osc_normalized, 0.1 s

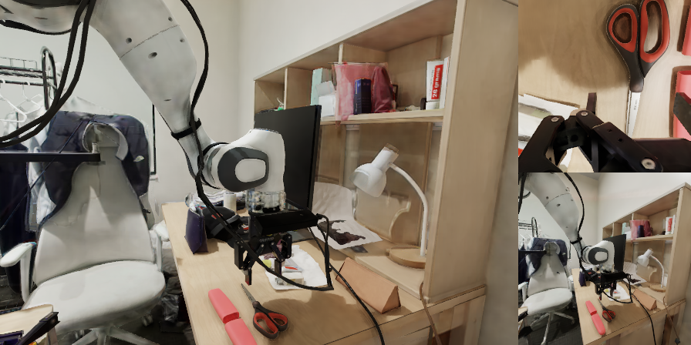R 569 -13 79, 1 -2 -100, -100 9 -1, 75. Camera 234 -496 419, 54 83 -15, 84 -54 2

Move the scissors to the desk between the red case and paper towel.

[0.001, 0.000, -0.006, 0.000, 0.000, 0.000, -1.00]
